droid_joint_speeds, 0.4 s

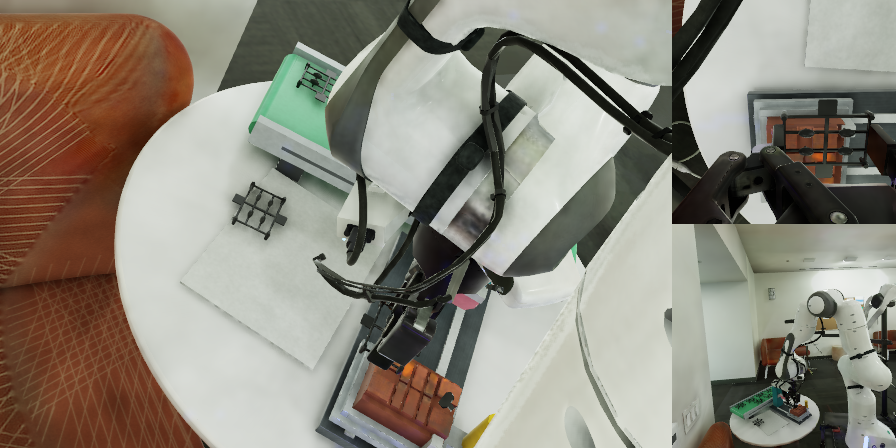R joints 19 12 -52 -152 21 159 77, 331 -254 100, -1 -1 -100, 77 -64 0, 62. Camera 0 197 702, 52 -50 -69, -30 -86 40

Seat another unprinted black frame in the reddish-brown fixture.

[-0.28, 0.08, 0.14, -0.02, 0.18, 0.07, -0.31, 0.76]
